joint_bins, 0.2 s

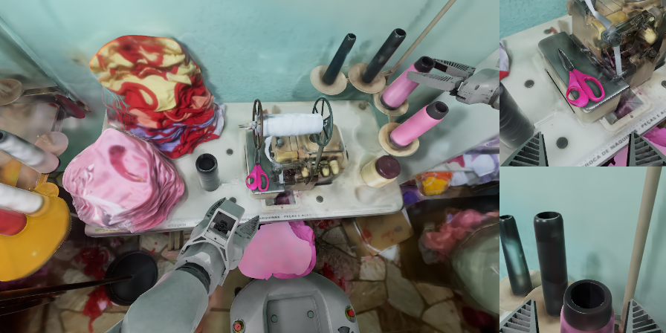R joints 3 -42 -36 -53 38 -25 35, 838 -302 309, 79 43 -44, 48 -88 0, 87. L joints 61 70 -9 -129 -75 61 2, 495 236 207, 54 -35 -77, -54 -84 0, 81. Camera 382 268 771, 37 -11 -92, -9 -99 8

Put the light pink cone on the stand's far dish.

106 98 146 80 146 107 120 187 128 128 128 128 128 128 128 176
